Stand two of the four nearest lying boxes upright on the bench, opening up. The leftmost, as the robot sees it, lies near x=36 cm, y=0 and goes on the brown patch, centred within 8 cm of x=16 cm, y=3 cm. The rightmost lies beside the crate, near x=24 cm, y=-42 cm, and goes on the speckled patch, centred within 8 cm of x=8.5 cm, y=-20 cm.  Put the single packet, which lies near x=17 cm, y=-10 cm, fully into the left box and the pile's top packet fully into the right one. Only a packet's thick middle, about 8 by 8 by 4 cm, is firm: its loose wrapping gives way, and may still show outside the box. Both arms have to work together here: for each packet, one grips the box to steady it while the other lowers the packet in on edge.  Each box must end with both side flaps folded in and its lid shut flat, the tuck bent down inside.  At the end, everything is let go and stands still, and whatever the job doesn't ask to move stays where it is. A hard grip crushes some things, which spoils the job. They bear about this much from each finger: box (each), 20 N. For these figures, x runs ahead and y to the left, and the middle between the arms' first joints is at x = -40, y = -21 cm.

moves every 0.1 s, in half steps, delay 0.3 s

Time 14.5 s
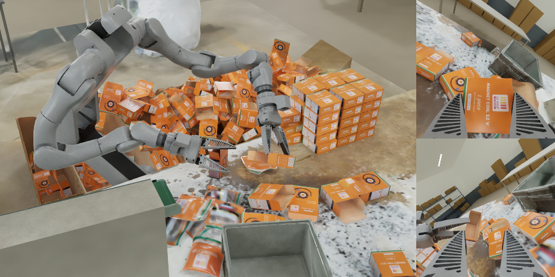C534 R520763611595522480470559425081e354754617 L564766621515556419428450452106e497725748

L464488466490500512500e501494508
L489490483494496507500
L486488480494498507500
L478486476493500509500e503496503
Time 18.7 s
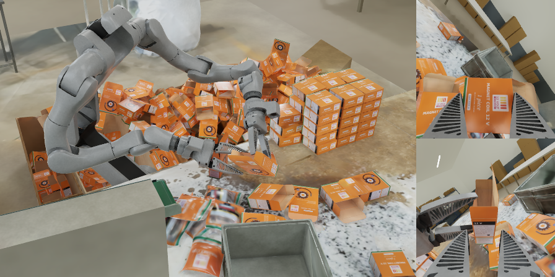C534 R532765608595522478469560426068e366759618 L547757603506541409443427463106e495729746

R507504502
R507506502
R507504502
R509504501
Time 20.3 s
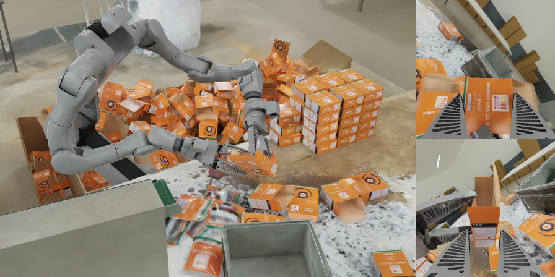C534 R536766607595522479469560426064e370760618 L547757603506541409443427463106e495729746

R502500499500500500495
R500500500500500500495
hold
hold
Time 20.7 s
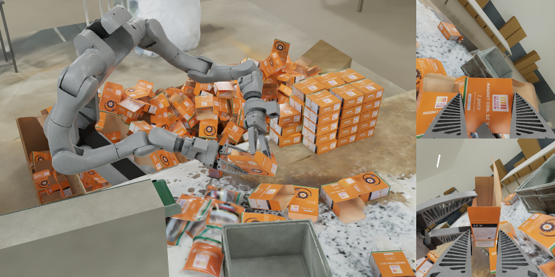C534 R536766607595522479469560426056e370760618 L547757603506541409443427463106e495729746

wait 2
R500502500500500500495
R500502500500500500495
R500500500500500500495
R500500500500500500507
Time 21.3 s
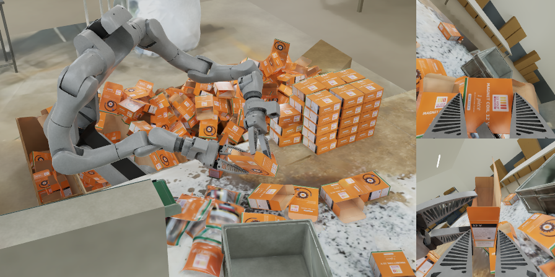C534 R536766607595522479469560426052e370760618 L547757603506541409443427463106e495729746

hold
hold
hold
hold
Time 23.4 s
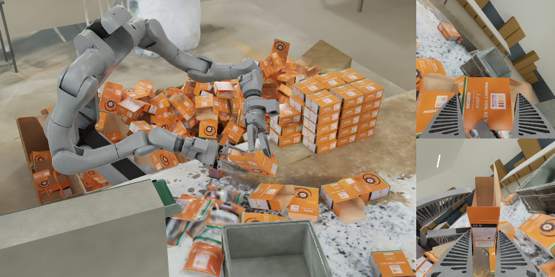C534 R536766607595522479469560426051e370760618 L546755606506540409443426464118e495728748

L549532535530514483495e556402490
L568524535531512480495
L563518526529514481495
L552520519528518483495
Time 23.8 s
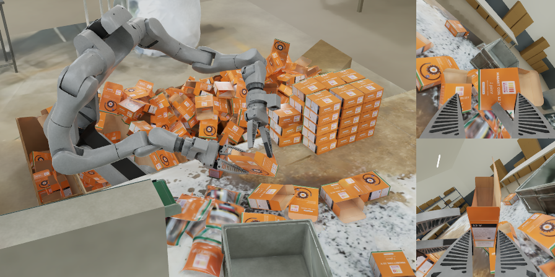C534 R536766607595522479469560426051e370760618 L549761617503554416436437457115e499718751

L547518517529518485495e541398444
L543514518529518485500e534396443
L556502520525516482500
L542504517526518484500
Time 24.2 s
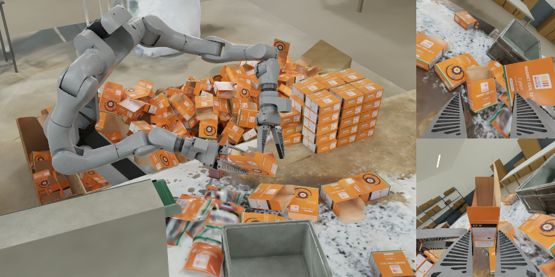C534 R536766607595522479469560426051e370760618 L558771624500572431424455453108e508702743

L528510519528518483500
L518506521527518486500
L510512528530518489500e499436432
L502510533531518491500e494438432
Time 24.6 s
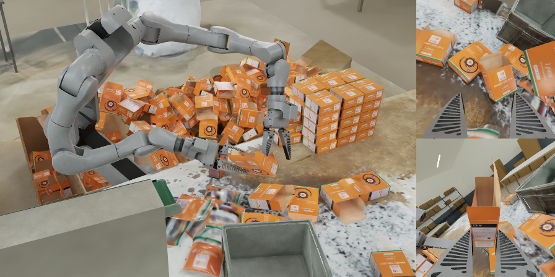C534 R536766607595522479469560426051e370760618 L566779631500586449414474455106e513686730

L500498528528518490500
L490502536531518493500
L477510542533518497500
L476506539529518498500
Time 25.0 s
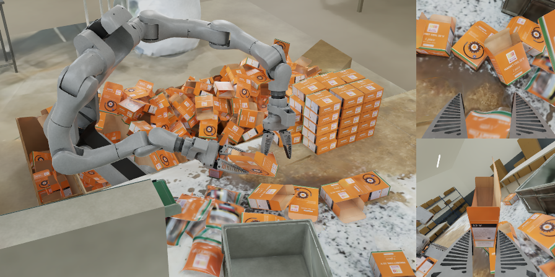C534 R536766607595522479469560426051e370760618 L566785639501595470408489463106e512676717

L478504534523514500500
L484502525520510501500e480476450
L491498512511506500500e484478461
L497490499506506498500
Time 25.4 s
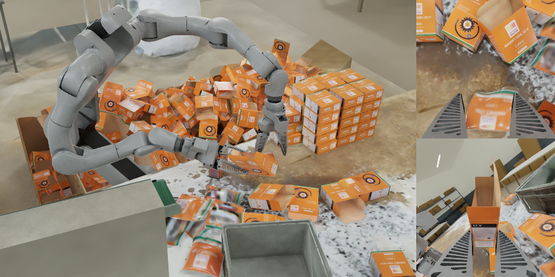C534 R536766607595522479469560426051e370760618 L561788649500600492404498473106e510671706

L499496509510506498500
L491500512510506503500
L493500505507506502500
L497498503506506500500
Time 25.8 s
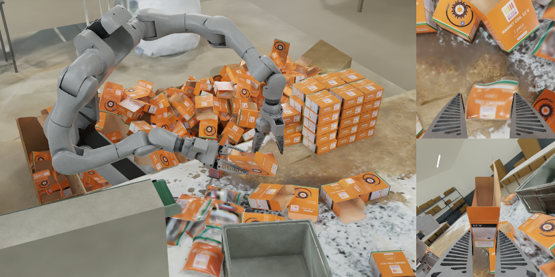C534 R536766607595522479469560426051e370760618 L559789653499600501403499476106e507668700

L497498503504506501500
L499498504504504501500
L499500504504504501500e485490476
L497500503504504501500e484490474
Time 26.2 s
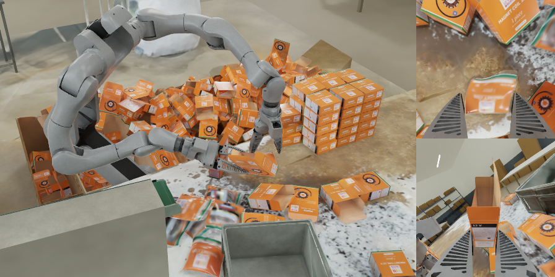C534 R536766607595522479469560426051e370760618 L556790657497600508402499480106e505669695

L506492493
L504494492
L501496496
L501496496
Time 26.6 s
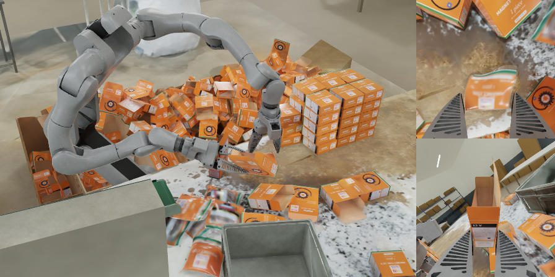C534 R536766607595522479469560426051e370760618 L556791659496599512402499482106e503668691

L501498496
L501498496
hold
hold
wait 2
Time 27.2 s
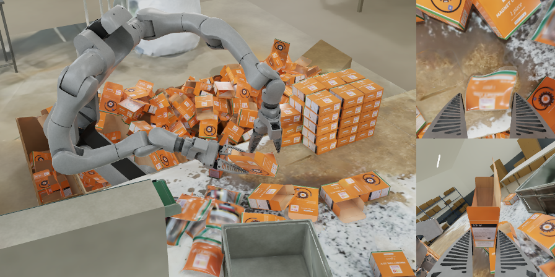C534 R536766607595522479469560426051e370760618 L556791658497599512402499482106e503668690

L499526503
L498546505
L495552504500502500500
L495542504
L497534503
L498528505
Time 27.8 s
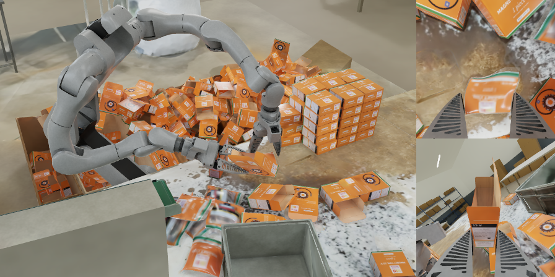C534 R536766607595522479469560426051e370760618 L556794658497599512402499482106e503670690

L499524504
L499520503
L501516502e494504489
L500514500e494504489
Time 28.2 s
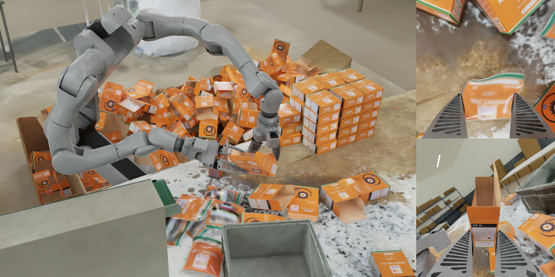C534 R536766607595522479469560426051e370760618 L556801659497599512401499483106e504674690

L507508495
L504508499
L501510502
L501510502
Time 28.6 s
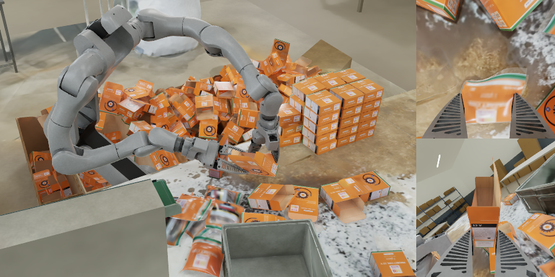C534 R536766607595522479469560426051e370760618 L555804659497599512402499483106e503676689

L501508502500502500478
L500506500500500500478
L501504502500500500492
L499504504
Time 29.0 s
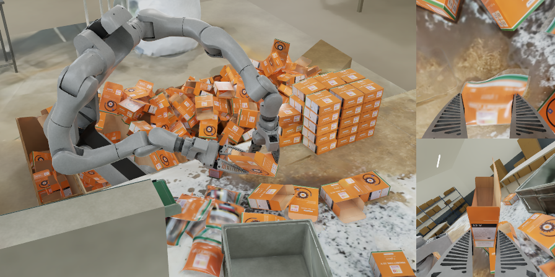C534 R536766607595522479469560426051e370760618 L555805659497599512401499483106e503677689

L499504503
Le495498493
L501502502500500500477
L501496496500500500477
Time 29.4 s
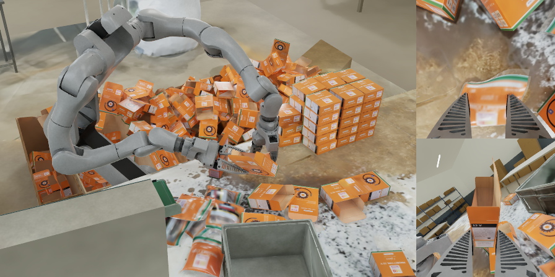C534 R536766607595522479469560426051e370760618 L555806659497599512401499483082e503677689

L499498498500500500485
L501500502500500500485
L501500504500500500485
L503500503
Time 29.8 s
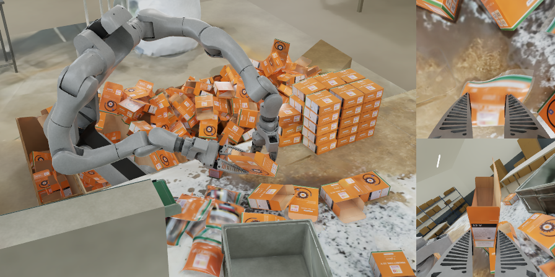C534 R536766607595522479469560426051e370760618 L555806659497599512401499483075e503677688

hold
hold
hold
hold
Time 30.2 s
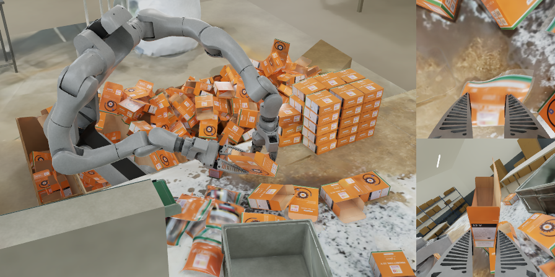C534 R536766607595522479469560426051e370760618 L555806660497599512401499483075e503677688

hold
R506506511499496504500 L500490500
R513510519498494507500 L500478500
R516508522498492507500 L501472502
R518508525498492507500 L499472504
R513504519498494505500 L497480503
R513504519498494507500 L496480501
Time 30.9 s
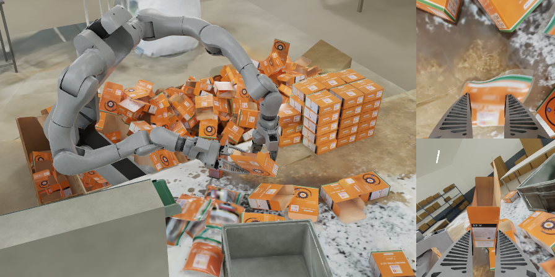C534 R537767609595525481469558425051e372761617 L555804659497599511401499484075e503675689

R515508522498494507500 L496476501
R518506525498492507500 L496474501
R518510525498492507500 L496472501
R514506516498494505500 L496480501
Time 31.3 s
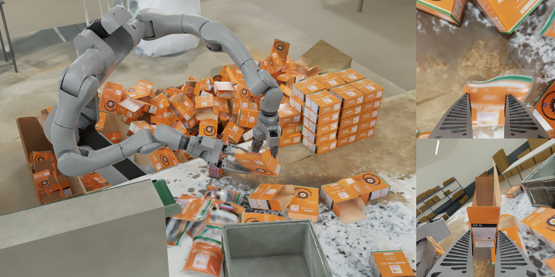C534 R540769613594530485470556423051e376762616 L556799659497599512401499484075e503671690

R513506519498494507500 L499480503498496501490
R515510522498494507500 L498478505496494499490e499472509
R518508525498492507500 L503474508496494499490e498468511
R518512525498492507500 L514466503
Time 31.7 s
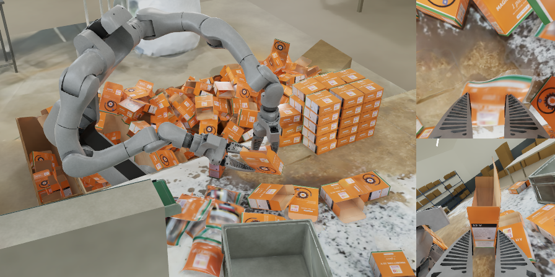C534 R543771617593534488471553421051e380762615 L556795659497599511401499484075e503668691

R512506517498494505500 L505478502
R513506519498494507500 L501480504497496499490
R516508522496492508500 L503478508495494498490
R518508525496490508500 L505474509493494498490
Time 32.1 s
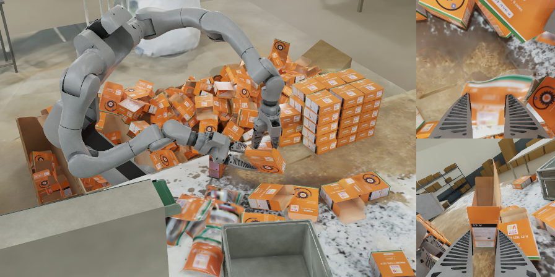C534 R546773621592538492472551418051e386763614 L556790660497600509402499481075e503663693

R517510524496492508500e530502512 L506472511494494500490
R512506517498494505500e521502518 L503480508e496478508
R514506514498494505500 L503480508497494499490e495476508
R517508517496492506500 L509474501494496496490
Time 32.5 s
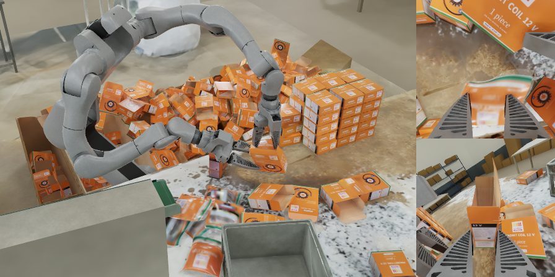C534 R549775626590543497474547416051e391763614 L557786661498600505403499478075e504659698

R518508521498492505500 L508472504493494498490
R517508524498490505500 L505474509493492498490
R511506519498492505500 L503482508495494498490
R513506519498492505500e528498511 L503482509496494499490e495478515
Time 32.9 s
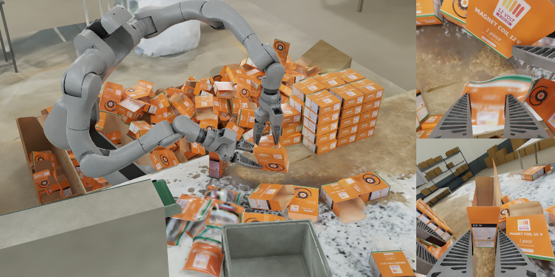C534 R551777629588547500476545414051e396763615 L558782662499600501403499474075e504654701

R515508524498490505500e533498514 L503476508495494498490e493474515
R517508524496490506500 L511470502493494494490
R518506519496490506500 L508472505492494496490
R512504517498492505500 L504480505494496500490
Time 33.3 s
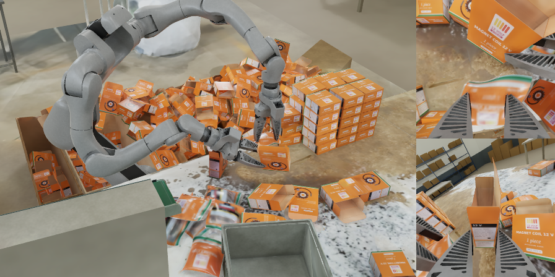C534 R554779633586551505480543412051e402763615 L558778663500600498405499469075e504651706

R513504519497490503500 L503480503493494498490
R515508524498486505500 L503478503492494496490
R518510525498484505500 L507474508492494496490e492474524
R519506523495486504500 L507472506492492496490e489474523
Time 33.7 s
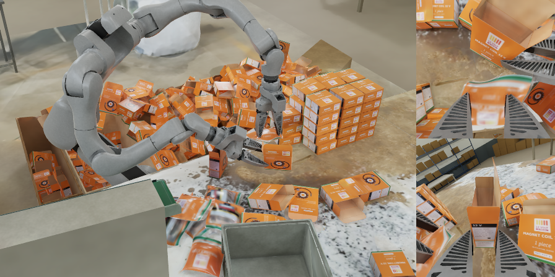C534 R557780637584554509484540410051e408762615 L560773664502600493406500466075e503646712

R512504517497490503500e526494501 L511476500494496496490
R511504519499488503500 L507480502492496496490
R516506520497486503500 L508478504492494496490
R518508519495484504500 L510474503490492495490
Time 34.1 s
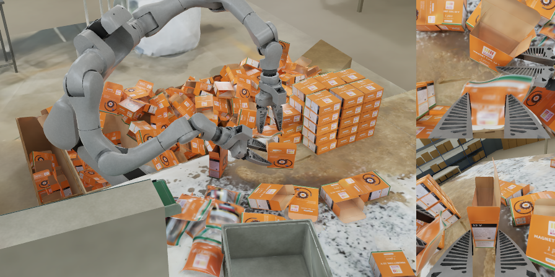C534 R560782641581557514490537408051e414760613 L561770665505599489408501461075e502642716

R517506524497482503500 L510472503490492495490
R512504515499486503500 L505480502492494496490
R511504513498486501500 L509480501492494495490
R511506519498482501500 L511476500488492491490e488484543
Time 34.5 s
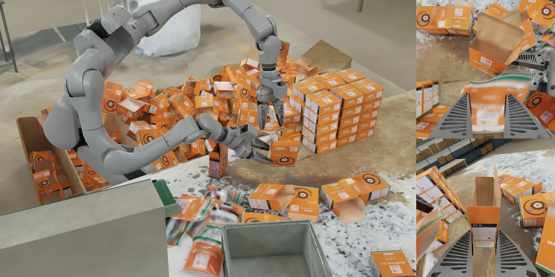C534 R563784646577559523500536407051e420758611 L563765667509598484410501457075e502640724

R514506516496480501500 L514470503486490490490
R516506509496482501500 L514472503488492491490
R518504508496480499500 L516476503486492490490
R517504511497476499500 L518478504483490489490
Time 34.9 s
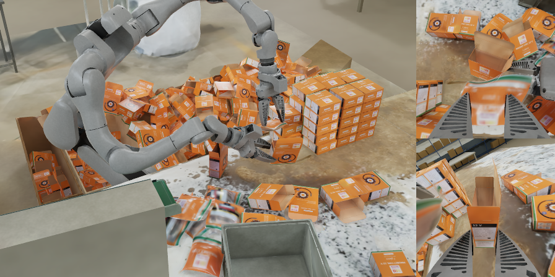C534 R564785651573560532511536407051e425755607 L565761668514597479412502452075e500637731

R518504508497476499500 L518478504481490490490
R522502507497474499500 L523482500480490486490
R525500510499470498500 L525486497477490485490
R525494497499480496500 L518490496481492490490
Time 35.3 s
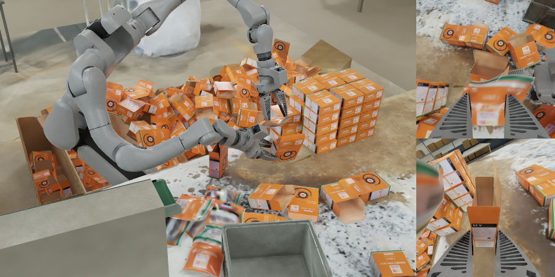C534 R566787655567561542524536410051e431751602 L568757669522593472415504447075e498636741

R526494497499482496500 L520492497481494488490
R519504512501474497500 L525496497480494486490e490544565
R524500506501478497500 L520498497481494488490
R523498500499484496500 L514504497484496491490
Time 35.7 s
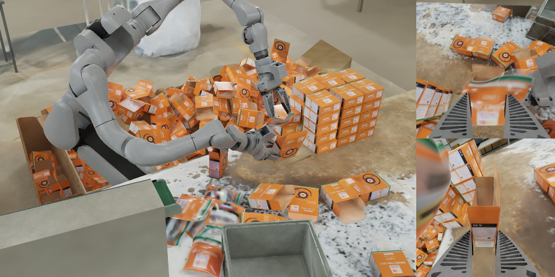C534 R569788659557560556543536417051e441743596 L573755669533586461420504440075e495641755

R518506504499486496500 L509506497487496494490
R514508503501488497500 L510504498487496494490
R512508504501490497500 L510504498489498493490
R512508504499492498500 L508504499490498495490
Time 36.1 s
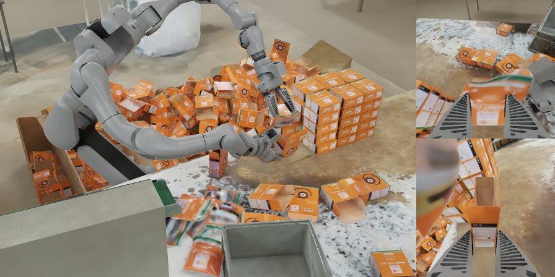C534 R571791662548560564555536425051e449736596 L577754668542577452422503437075e493648765

R510506505499494498500 L505502496492498496490
R509504501 L501506497494500496490
R504508499 L501508497494500496490
R501510497 L499508498495500498490
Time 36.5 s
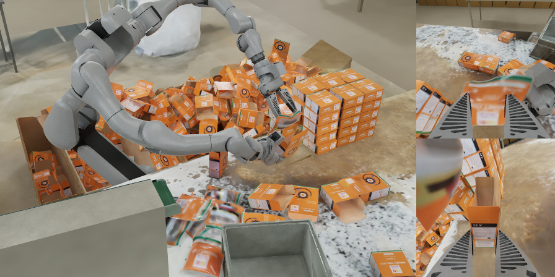C534 R573793663544559568560537429051e453733599 L579754668546572448424502435075e492652770

R501512497 L499506498495500498490
R499514498 L499506498495500498490
R500512500 L499506498e498500501
R500512500 L497506497497500497490e499496498
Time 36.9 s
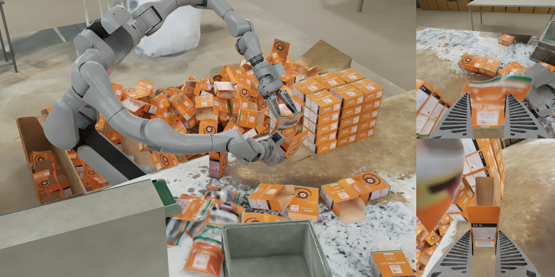C534 R573794663544558568561537430051e454732601 L580755668548569446424502435075e491654771

R499512498 L502494493496500495490
R499510498 L504488492496502495490
R499508498 L503496497
R498508501 L501500496496500499490
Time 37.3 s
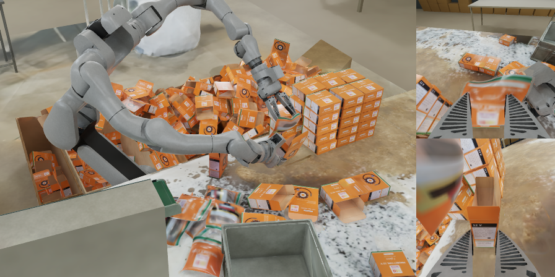C534 R574796663544558568561536430051e454732602 L580758669548568445424501434075e491655772

R497510499 L501500496
R497512499 L499504496497500497490e501496497
R497512499 L499504496e501494496
R497510499 L503490490
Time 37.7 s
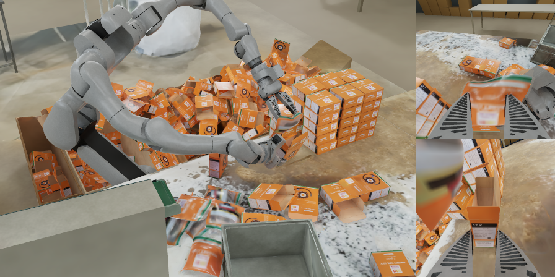C534 R574797663544558568561536430051e454732602 L581757668550566444425501434075e491656773

R497510499 L504490494497502497490
R497512499 L501498497497502497490
R498512501
R498510501 L499500496497500499490e502492495
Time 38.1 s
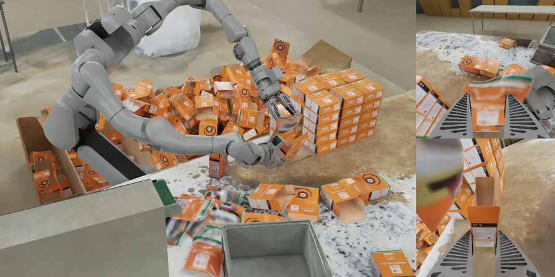C534 R574798663544558568561536430051e455732603 L580758668550565443425501434075e491655772

R497508499 L496502495e502492493
R497506499 L500488489
R497506499 L501490491
R497506499 L500494494
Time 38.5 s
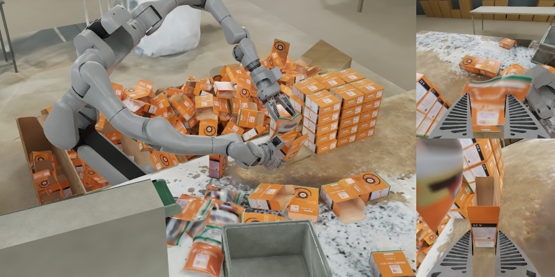C534 R574799663544558568561536430051e455732604 L580760669551564443425501434075e491656772

R497506499
R499504498
hold
hold
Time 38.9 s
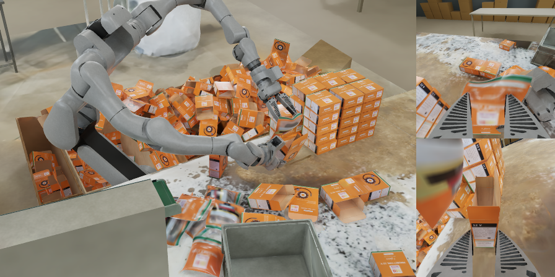C534 R574799663544559568561536430051e455732604 L581758668551563442425501434075e491655772

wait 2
L511516490487500488505
L524530478475500477500
L515542488469498479500
L510542498471498479500
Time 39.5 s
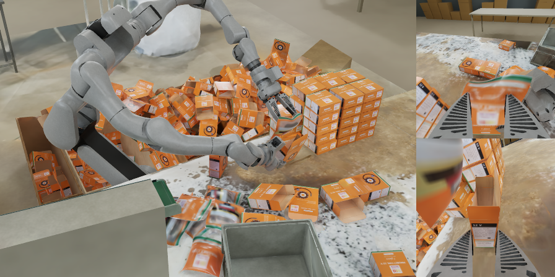C534 R573800663544559568561536430051e455732604 L582758667553561441424502435075e491657772

L506534511473498480500
L504528518474498482500
L515520524485498488500
L522518526
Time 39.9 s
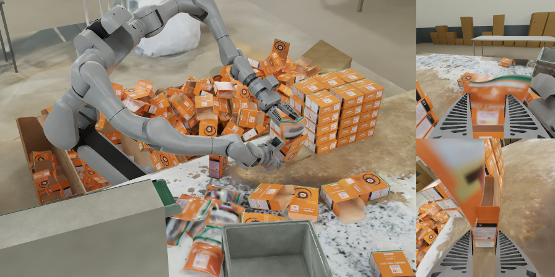C534 R573800663544559568561536430051e455732604 L585762664560540431424502435075e495669772

L511508507
L495500487
L488504483e512496485
L487508488e512498485
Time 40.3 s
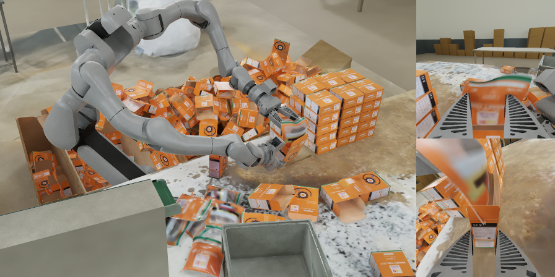C534 R573800663544559568561536430051e455732604 L588766668564527428425501434075e498679769

L494504496
L497504503
L496510506506500504500
L500508506510500509500
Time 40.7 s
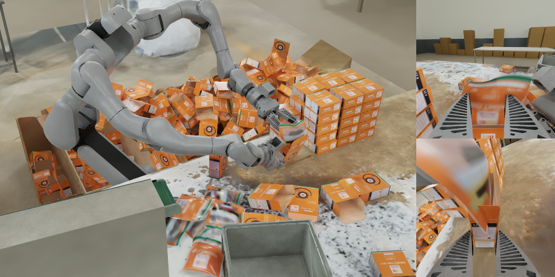C534 R573800663544559568561536430051e455732604 L586767666564527428425501434075e500679767

L506508500513500512500
L508514497515500512500
L506514500514500510500
L504514499512500509500
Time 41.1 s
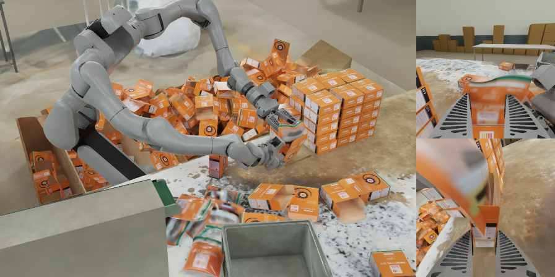C534 R573800664543559568562536430051e455732604 L585769666563531428425500434075e499677768

L503510497509500507500
L503512497509500507500
L503510497509500507500
L503504497506500504500
